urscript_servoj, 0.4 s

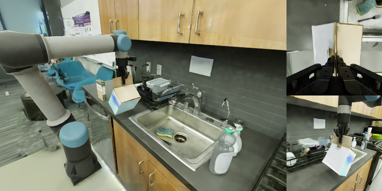R joints -179 -105 104 -89 -90 6, 380 142 396, 0 0 -100, -8 -100 0, 4. Camera -130 -598 695, 62 67 -41, 73 -68 0
servoj([-3.1222, -1.8259, 1.8192, -1.5592, -1.5717, 0.0972])
rq_move(242)

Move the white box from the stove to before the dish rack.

servoj([-3.0972, -1.8360, 1.8450, -1.5759, -1.5711, 0.1409])
rq_move(255)
